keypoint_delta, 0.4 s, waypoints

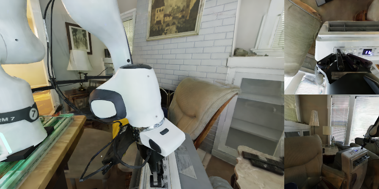R 57 346 251, 21 98 -2, 13 0 99, 0. Camera 600, 0 28 96, 100 -1 0

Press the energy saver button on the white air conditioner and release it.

R495480505495500460505500540
